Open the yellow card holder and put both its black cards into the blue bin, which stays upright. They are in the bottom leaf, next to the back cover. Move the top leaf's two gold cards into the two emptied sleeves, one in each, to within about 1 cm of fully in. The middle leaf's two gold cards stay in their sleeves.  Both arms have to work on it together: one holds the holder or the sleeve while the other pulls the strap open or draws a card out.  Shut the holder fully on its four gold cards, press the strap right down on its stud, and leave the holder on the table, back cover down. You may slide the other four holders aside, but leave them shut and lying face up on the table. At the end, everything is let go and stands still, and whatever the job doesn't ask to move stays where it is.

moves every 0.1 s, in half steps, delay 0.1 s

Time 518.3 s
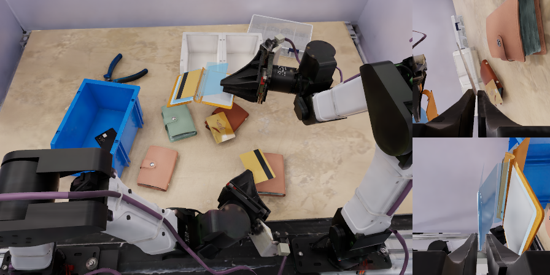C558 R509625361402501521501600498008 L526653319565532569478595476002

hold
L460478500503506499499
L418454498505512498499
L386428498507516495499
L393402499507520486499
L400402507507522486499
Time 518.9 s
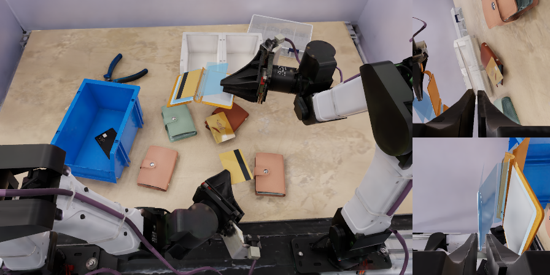C558 R509625361402501521501600498008 L511648318567533567474594480002

L401418510506524492499
L406434526508528502499
L413444538508534511500
L423454553509538518500
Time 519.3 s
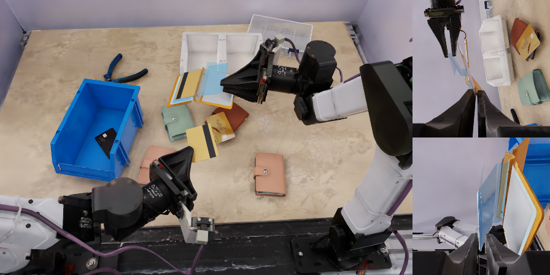C558 R509625361402501521501600498008 L492629323574519564486598487002

L432464553506546523500
L446474549502554526500
L459460544502560523500
L485460542502562514500
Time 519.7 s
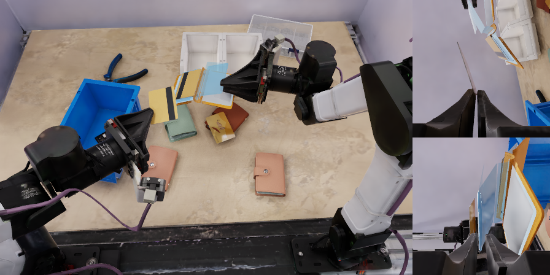C558 R509625361402501521501600498008 L473618338576518563481598495001

L507468539501564507500
L542508546497554501500
L561530556496544494500
L574538567502530487500
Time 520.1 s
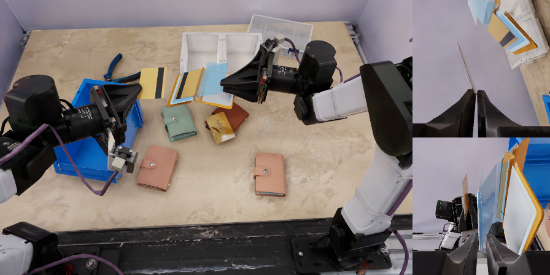C558 R509625361402501521501600498008 L469618350584525548474596495001

L575524581511520483500
L573498576519514481500
L571482568519510481500
L551462544518508482500
